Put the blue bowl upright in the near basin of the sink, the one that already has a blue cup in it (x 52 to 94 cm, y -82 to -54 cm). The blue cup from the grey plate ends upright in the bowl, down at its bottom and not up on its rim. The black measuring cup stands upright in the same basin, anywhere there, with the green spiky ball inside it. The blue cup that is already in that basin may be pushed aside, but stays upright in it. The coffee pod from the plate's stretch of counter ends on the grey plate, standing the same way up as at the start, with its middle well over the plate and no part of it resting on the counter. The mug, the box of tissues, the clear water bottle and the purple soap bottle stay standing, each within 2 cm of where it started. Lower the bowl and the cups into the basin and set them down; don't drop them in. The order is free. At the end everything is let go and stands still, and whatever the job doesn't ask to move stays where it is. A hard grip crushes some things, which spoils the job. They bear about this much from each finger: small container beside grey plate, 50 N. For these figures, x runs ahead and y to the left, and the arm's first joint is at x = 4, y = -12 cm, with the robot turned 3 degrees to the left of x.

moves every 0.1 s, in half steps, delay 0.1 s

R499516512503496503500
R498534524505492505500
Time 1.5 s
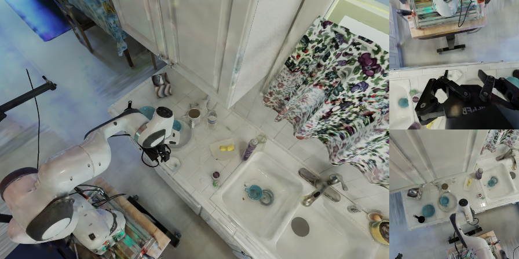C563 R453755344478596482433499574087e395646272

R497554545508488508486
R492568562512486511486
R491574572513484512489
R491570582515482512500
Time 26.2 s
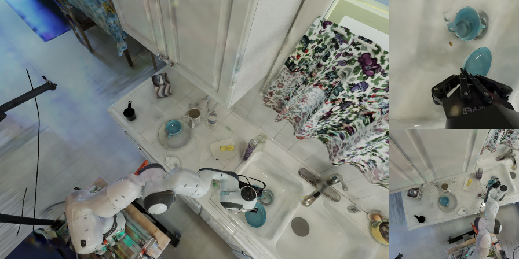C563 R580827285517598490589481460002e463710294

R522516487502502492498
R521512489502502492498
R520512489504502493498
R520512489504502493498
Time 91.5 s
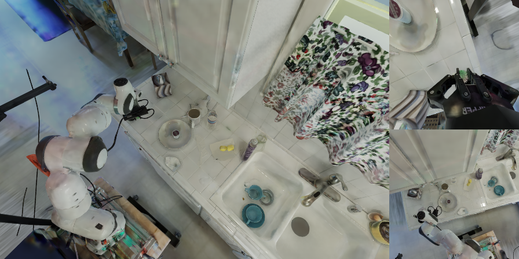C563 R409782420500600501409500458027e399663314

R427498568498454499490
R428498564498456499490
R446498550498466499490
R453498544498470499490
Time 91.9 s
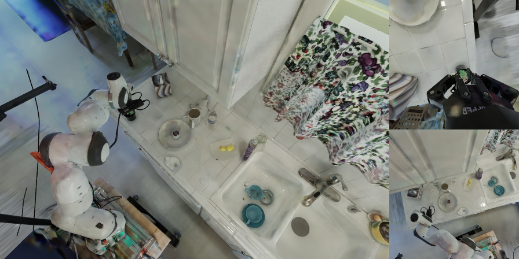C563 R400782427500600501418500443027e398666319

R461498539498474499490
R464496536498476499490
R465496532499478498490
R468496527499480498490
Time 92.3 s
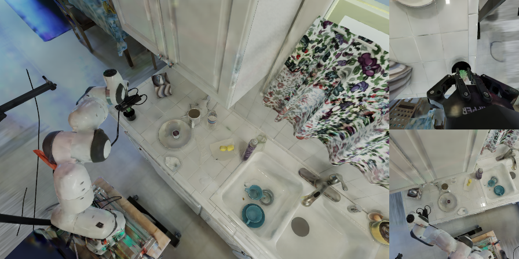C563 R395782432499600500425500434027e398670322

R471496523499482498490
R474496520498484499490
R477496519498486499490
R477496517498486499490
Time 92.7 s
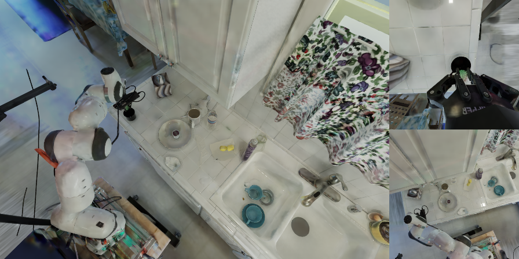C563 R391782436500600500429500429027e397672325

R477496517499486498490
R480496513499488498490
R483496510499490498490
R488496507498492499490
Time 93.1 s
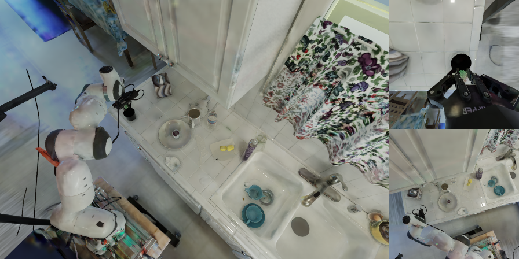C563 R390782437500600500432500427027e396673326

R490496506500494500490
R491494504500494500490
R491494502500494500490
R491494502
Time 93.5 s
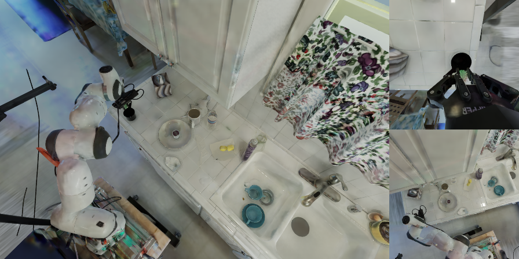C563 R389782438500600500433500426027e396674326

R494496500
hold
hold
hold
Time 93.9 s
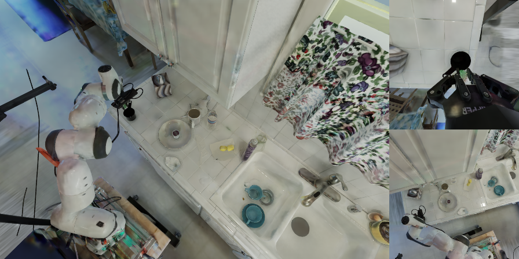C563 R388782438500600500434500425027e396674327

hold
R510514492
R521526483
R524540479
R526552478
R521554485
R515552489
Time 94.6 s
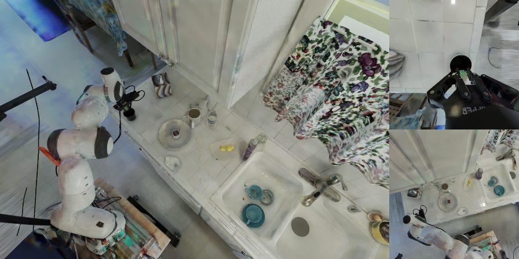C563 R390787436500600498434498425027e397675327

R510548494
R507546496
R507544498
R507544498
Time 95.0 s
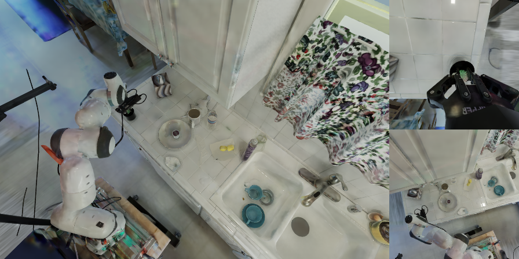C563 R391794435500600497435498424026e398677329

R507532498504502499514
R507518498504502499508
R507508498504502499508
R506502500506502500500
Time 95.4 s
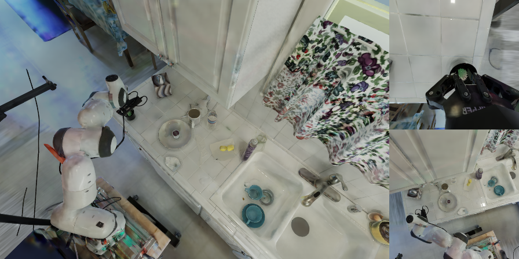C563 R391798435500600497435497424034e398679330

R508500500506502500500
R506500500
R507500496
R504500493
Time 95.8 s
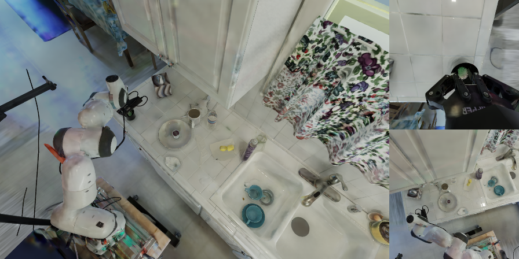C563 R391799436500600499435499424034e398679330

R502496492
R500492492
R500490494
R499476496
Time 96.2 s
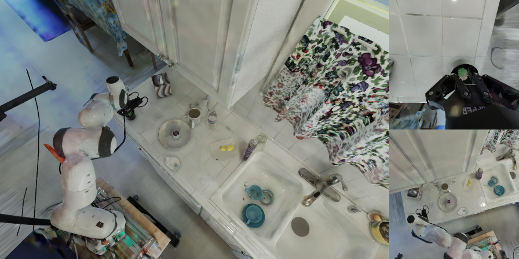C563 R392799435500600500435500424034e398678330

R499466498
R499454498
R497446495
R491448485496502499500
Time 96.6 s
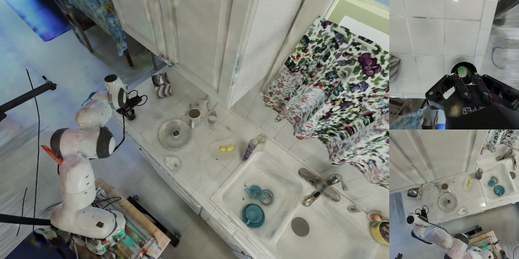C563 R392793436501600502435502424034e398676328

R483452477
R475468469498502499500
R468484465
R468494465498502499500
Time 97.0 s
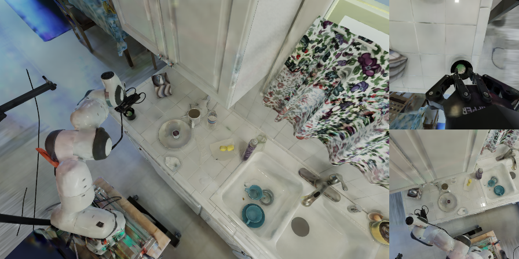C563 R391787433502600502435503424034e397672324

R474500474
R476502481
R479502486502502499500
R478502488
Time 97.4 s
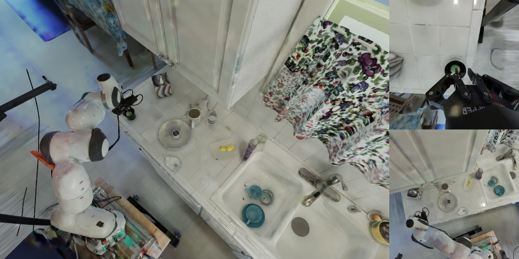C563 R389787430503600502435503424034e396669322

R478502488
R482500489
R487500495
R490500499
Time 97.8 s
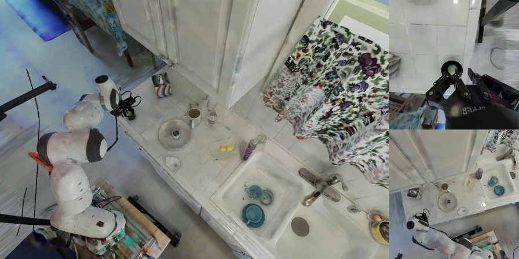C563 R387787428503600503435504424034e395668321

R493500502
R493500504
R493500504
R493500504
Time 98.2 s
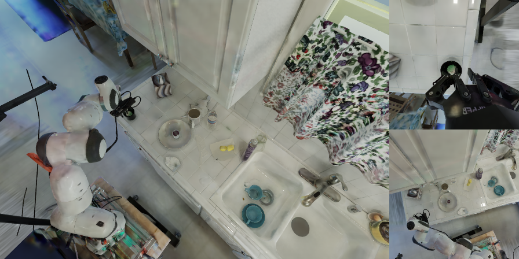C563 R387787427503600503434504425034e395667320

R495500505
R497502503
R499502504
R501502504
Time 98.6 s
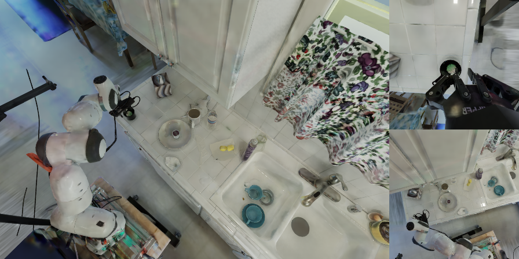C563 R386787427503600503434504425034e394667320

R501502504
R501502504
R501502504
R501502504
R501502504
R501502504
R501502504
R501502504
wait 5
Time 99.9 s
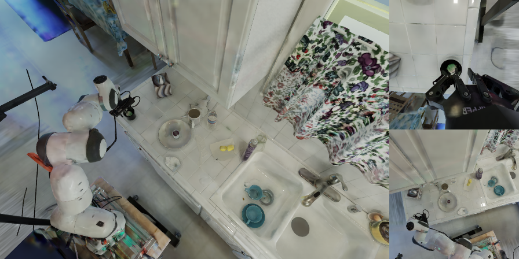C563 R386787428503600503434505425034e395668321

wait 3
R498516499
R495534503
R495546505
R494552509
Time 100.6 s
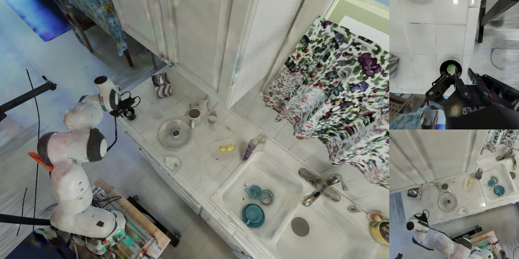C563 R386789428503600502435504425034e395669322

R495542511
R495530511
R497516510504502499465
R498506508504502499465
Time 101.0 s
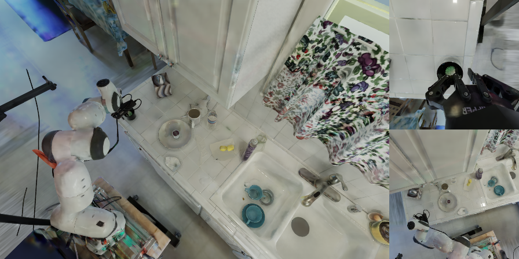C563 R385796428503600502435503424031e395672324

R498500506504502499469
R499500504502502499478
R499500504502500499487
R498500501502500499495
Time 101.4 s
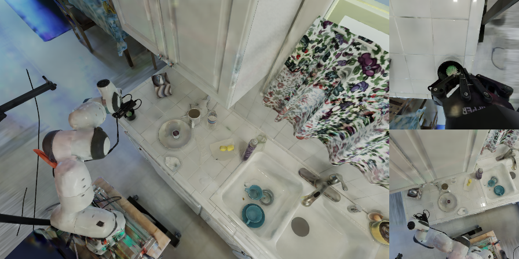C563 R385796429503600503434504425005e395672325

R498500501502500499495
hold
hold
hold
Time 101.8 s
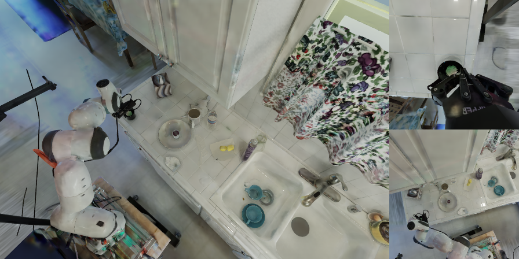C563 R385796429503600504434505425004e395672325

R501500496
R502500494
R502484494
R502468494
R502444494
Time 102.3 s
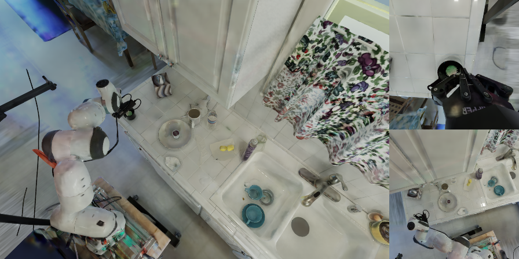C563 R385796430504600504434505425004e394671324

R502422494
R501416490
R500420485
R496442484493500502496
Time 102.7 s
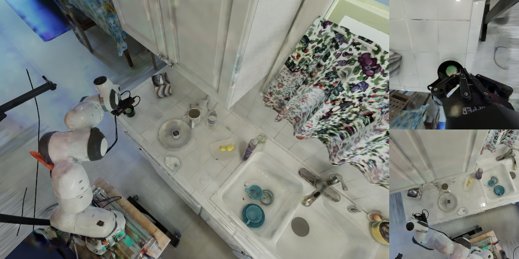C563 R386787431505600506434508425004e394669322

R492464483493500504496
R489480485493500504496
R487488486495500505496
R487488486495500505496
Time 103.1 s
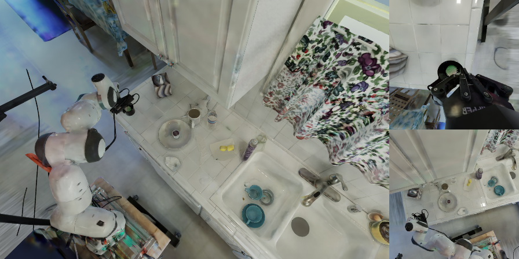C563 R387784431506600506434509425004e394667320

R487488486495500505496
R490488489495500505496
R496488493
R501492498
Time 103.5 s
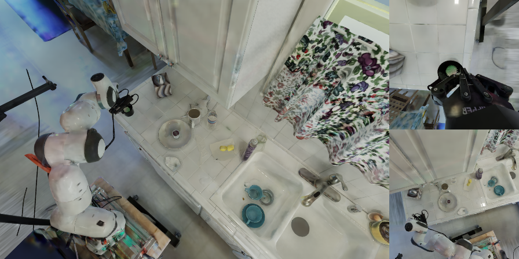C563 R385783429505600504434506425004e394667320

R504496501
R503500503
R503502503
hold
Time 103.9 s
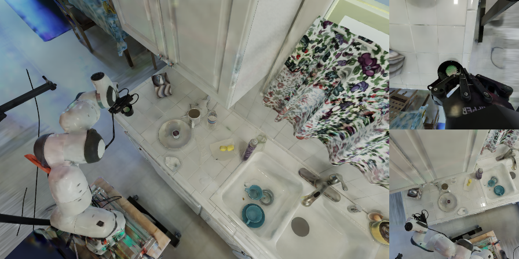C563 R385782429504600503434505425004e394666319

R499504502
R497504503
R497504503
R499504502
R499504502
R499504502
R499504502
R499504502
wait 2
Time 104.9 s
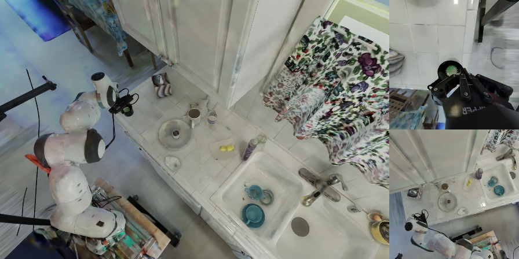C563 R385782429504600503434505425004e394666319

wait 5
R515492489
R532482479
R553470462
R569460448
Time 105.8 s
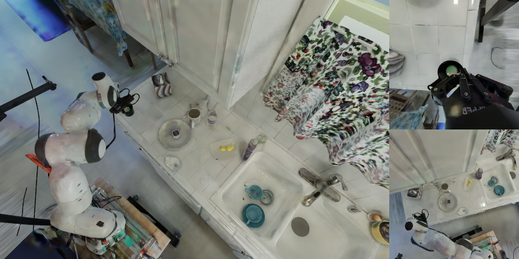C563 R387782429504600503434505425004e395666319

R575452433
R577448421
R576448414
R573450412
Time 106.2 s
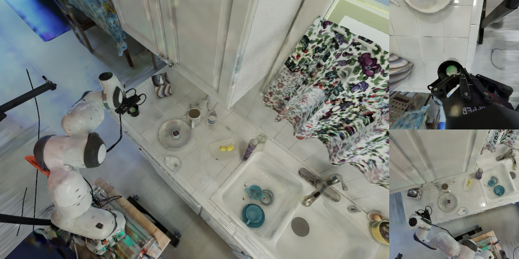C563 R399776424503600504434505425004e397662313

R573452410
R575456410
R575458412
R575462410
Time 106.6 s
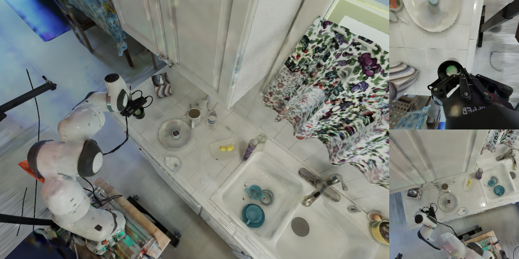C563 R409771417503600504434505425004e398657306

R575466410
R573468412
R573472410
R573472412
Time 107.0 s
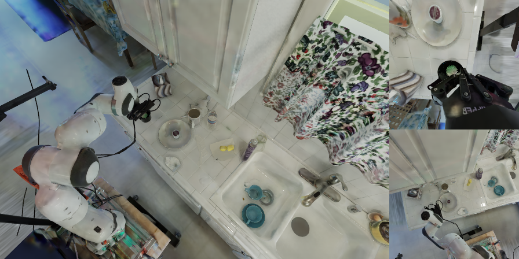C563 R421767408503600503434505425004e399654299

R573474412
R573478412
R573480412
R570482413
